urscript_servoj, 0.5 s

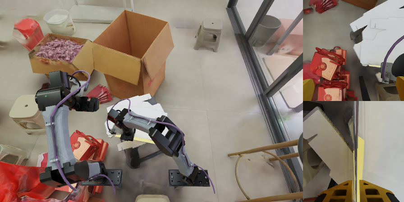R joints 57 118 88 -60 -1 -23, 211 92 544, -1 0 -100, 98 -18 -2, 3. L joints 14 77 98 -85 8 16, 269 274 808, 45 -3 -89, -7 -100 0, 92. Camera -113 -43 1435, 54 1 -84, 1 -100 -1
servoj([0.9863, 2.0670, 1.5381, -1.0496, -0.0122, -0.4032]) # right
rq_move(246) # right
servoj([0.2496, 1.3508, 1.7177, -1.4916, 0.1450, 0.2833]) # left
rq_move(2) # left

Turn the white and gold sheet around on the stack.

servoj([0.9495, 2.1934, 1.7401, -1.1269, -0.0013, 0.0640]) # right
rq_move(255) # right
rq_move(0) # left
